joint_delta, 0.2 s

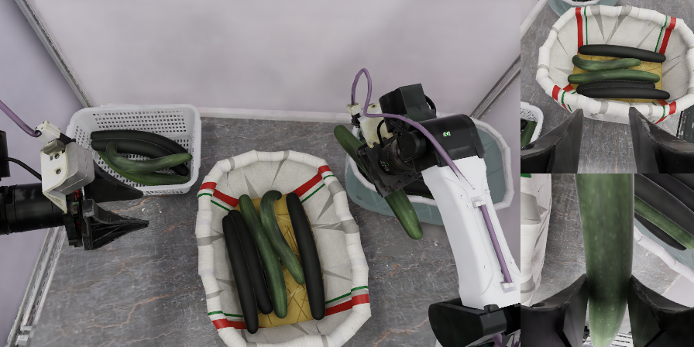R joints 13 117 134 -86 6 -16, 404 -239 252, 36 -1 -93, 44 -88 18, 35. L joints 6 88 119 -89 68 56, 280 192 414, 30 -90 -31, -95 -32 2, 44. Camera 70 20 888, 49 -1 -87, 0 -100 1

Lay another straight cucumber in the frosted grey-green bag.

R454491498525471400486
